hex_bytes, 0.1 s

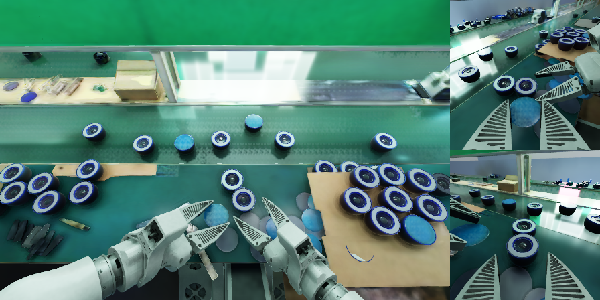R 75 551 132, -44 53 72, 85 -1 53, 91. L -26 496 108, 62 62 48, 61 1 -80, 59. Camera 593, 0 85 52, 100 0 0

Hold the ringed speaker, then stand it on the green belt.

7DE80187280080080039C8008008008008008008AE
